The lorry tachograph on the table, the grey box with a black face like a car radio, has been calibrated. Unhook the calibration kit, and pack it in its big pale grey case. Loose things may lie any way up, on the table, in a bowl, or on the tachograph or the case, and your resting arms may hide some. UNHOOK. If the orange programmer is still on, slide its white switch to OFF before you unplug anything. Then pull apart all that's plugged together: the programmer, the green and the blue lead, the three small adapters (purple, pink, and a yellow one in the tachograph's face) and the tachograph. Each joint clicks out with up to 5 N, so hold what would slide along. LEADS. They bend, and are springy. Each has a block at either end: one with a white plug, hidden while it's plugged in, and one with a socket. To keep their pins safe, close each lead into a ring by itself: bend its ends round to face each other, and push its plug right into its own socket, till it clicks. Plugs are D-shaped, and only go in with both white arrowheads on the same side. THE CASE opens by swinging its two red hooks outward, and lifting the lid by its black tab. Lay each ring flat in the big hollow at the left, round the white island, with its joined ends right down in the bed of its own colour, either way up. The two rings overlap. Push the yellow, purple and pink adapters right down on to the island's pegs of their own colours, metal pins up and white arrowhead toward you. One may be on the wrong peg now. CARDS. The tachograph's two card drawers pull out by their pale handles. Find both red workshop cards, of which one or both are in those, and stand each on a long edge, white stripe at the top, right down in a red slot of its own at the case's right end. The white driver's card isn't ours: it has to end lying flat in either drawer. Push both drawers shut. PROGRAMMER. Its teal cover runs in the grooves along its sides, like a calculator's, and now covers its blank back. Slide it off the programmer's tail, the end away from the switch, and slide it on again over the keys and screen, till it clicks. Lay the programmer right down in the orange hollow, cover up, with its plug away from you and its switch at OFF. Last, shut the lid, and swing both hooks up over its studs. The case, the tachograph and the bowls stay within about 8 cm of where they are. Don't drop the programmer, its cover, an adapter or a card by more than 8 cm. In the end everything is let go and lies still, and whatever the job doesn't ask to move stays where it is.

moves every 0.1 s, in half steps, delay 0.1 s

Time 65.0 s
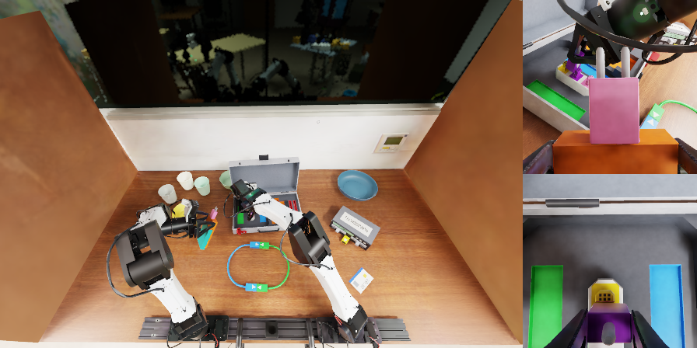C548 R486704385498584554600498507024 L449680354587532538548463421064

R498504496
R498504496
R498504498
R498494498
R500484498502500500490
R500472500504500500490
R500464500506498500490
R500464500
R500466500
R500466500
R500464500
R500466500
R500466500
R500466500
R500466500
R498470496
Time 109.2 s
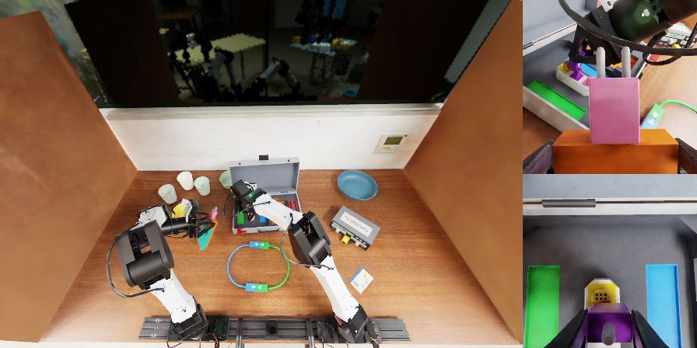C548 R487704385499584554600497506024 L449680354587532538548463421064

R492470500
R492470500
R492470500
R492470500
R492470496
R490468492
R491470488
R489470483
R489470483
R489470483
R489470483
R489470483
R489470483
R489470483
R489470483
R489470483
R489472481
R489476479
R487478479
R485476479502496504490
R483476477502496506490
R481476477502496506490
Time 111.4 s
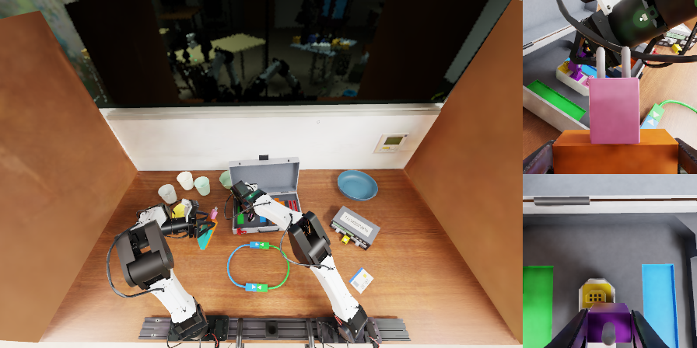C548 R488705385501583555600495506024 L449680354587532538548463421064

R479474475502496506490
R479474475500496506490
R479472475500496506490
R477472475500496508490
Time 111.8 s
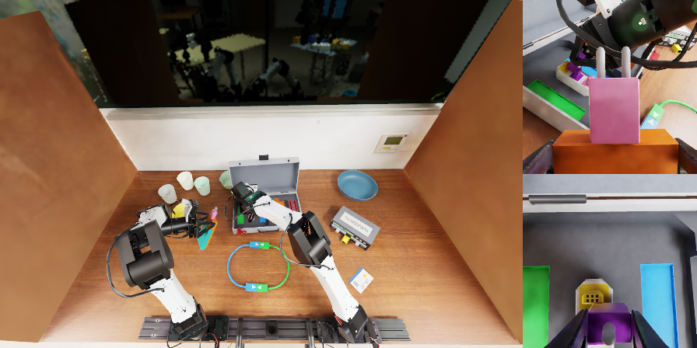C548 R488706385501583556600495505024 L449680354587532538548463421064

R477472475500496508490
R477472475500496506490
R477472475500494506490
R477472475500494506490
R477472475500494506490
R477472475500494506490
R483470479500494506490
R487470483500494506490
R489470487500494506490
R492468490500494506490
R494468494500494506490
R498466498500494506490
R496466498500494506490
R496466498502496506490
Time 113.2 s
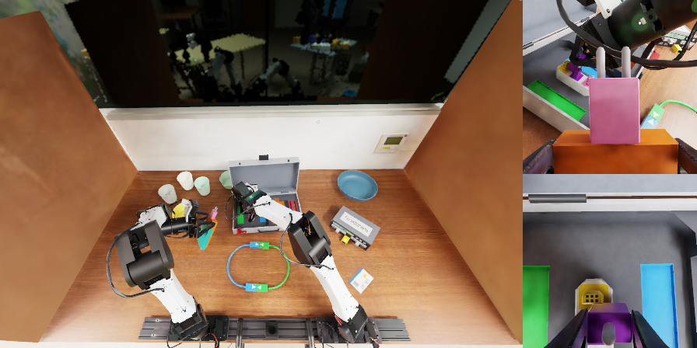C548 R488706385501583555600495506024 L449680354587532538548463421064

R496464498502496506490
R496464496502496506490
R496464496502496506490
R496464496502498506490
R496464496502498506490
R496464498502498506490
R496454500504498508490
R496444504504498510490
R494434508504500510490
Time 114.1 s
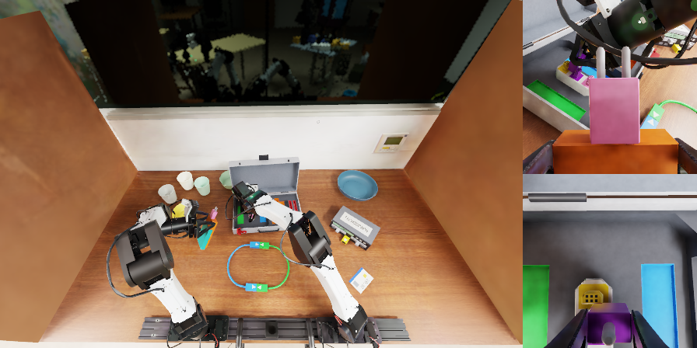C548 R488706385500584554600496506024 L449680354587532538548463421064

R493422512506500510490
R489426512508500510490
R479430517513500515490
R479424527519502515490
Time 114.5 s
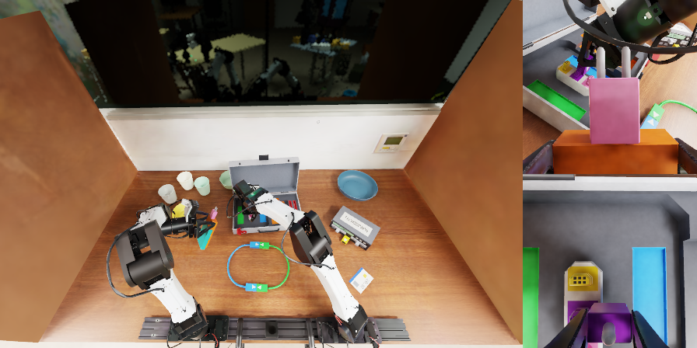C548 R490706382501588548600495507024 L449680354587532538548463421064

R479424527519502515490
R479424527519502515490
R479424527519502515490
R481426525517502513490
R483434521515502513490
R483448513511500513490
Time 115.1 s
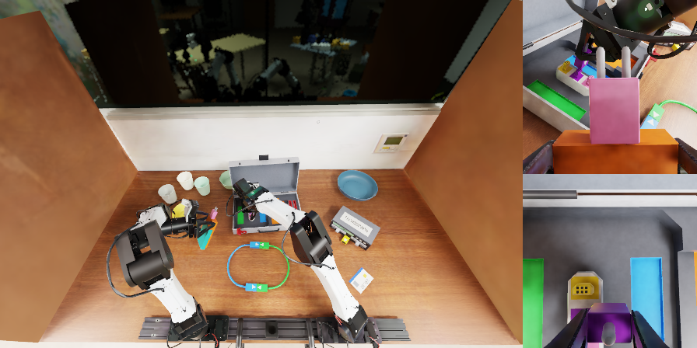C548 R489702385499586552600497507024 L449680354587532538548463421064

R498474502506500504490
R506508498
R508528496494502494490
R508532494494502494490
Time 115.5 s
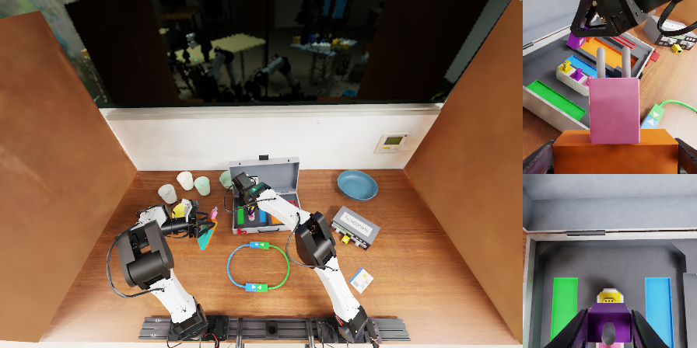C548 R486693387493582557600503508024 L449680354587532538548463421064

R508530496494502494490
R508530496494502494490
R506530496496502494490
R506528498496502494490
R506526498496502494490
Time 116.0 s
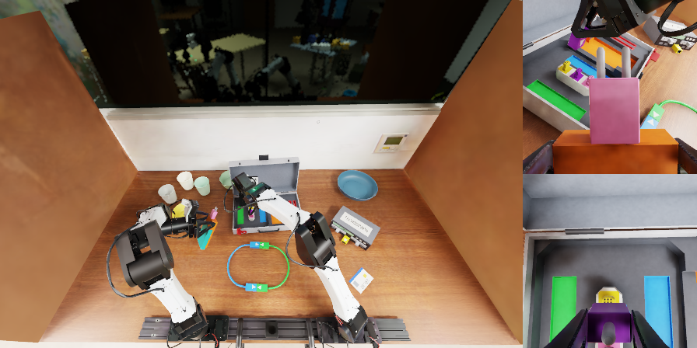C548 R487693386494582557600503507024 L449680354587532538548463421064

R506524498496500494490
R504514498
R502504498
hold
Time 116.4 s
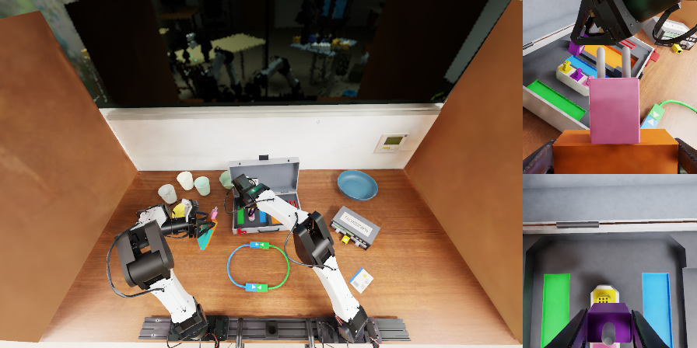C548 R487696386496583555600501507024 L449680354587532538548463421064

hold
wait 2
R498504492
R497508488496500498490
R495506486
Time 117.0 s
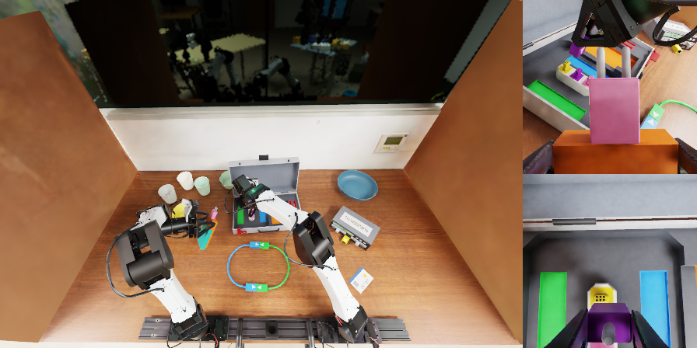C548 R488698385497584554600499507024 L449680354587532538548463421064

R490500490498500500490
R490502490498500500490
R492504490496502500490
R494502496
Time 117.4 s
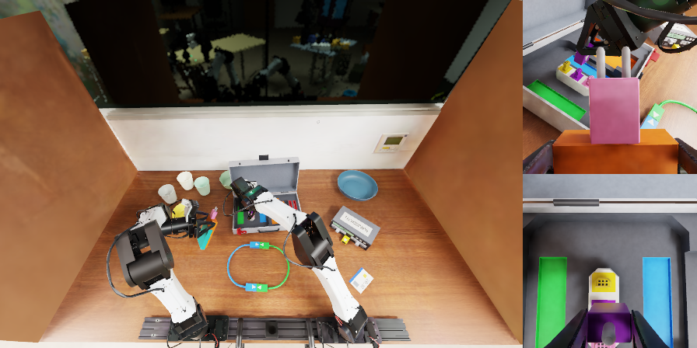C548 R487699382498585552600497508024 L449680354587532538548463421064

R494498502
R494490508
R494488508
R494488508
